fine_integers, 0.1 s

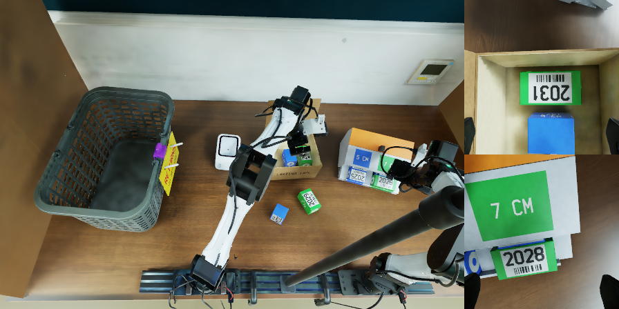R 313 -400 139, 45 -21 -87, -43 -90 0, 89. L 449 -73 138, 12 -49 -87, -99 -7 -9, 98. Camera -119 211 940, 54 -3 -84, 0 -100 4
31281,-40020,13866,28597,-6493,7620,8895,44925,-7251,13812,20190,-19217,6278,9836

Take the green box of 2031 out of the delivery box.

31270,-40023,13838,28589,-6506,7614,8891,44717,-6744,9354,20221,-18449,5376,9920
